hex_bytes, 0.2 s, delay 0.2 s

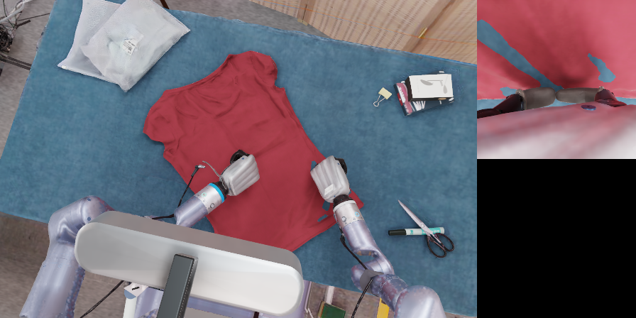R 262 1085 196, 28 94 21, -59 0 80, 0, tips -4 104 107, -19 112 136, -22 84 85, -39 81 76, -54 84 60. L -4 1085 221, -13 93 35, 93 -1 37, 0, tips 0 103 106, 21 114 135, 25 83 89, 39 87 72, 55 87 60. Camera 1093, 0 98 22, 100 0 0

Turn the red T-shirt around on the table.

7AB85782A816801825FFF80080080080080080080080080080080080080080080073B7F97B67FF8037F7FFF800800800800800800800800800800800800800800800
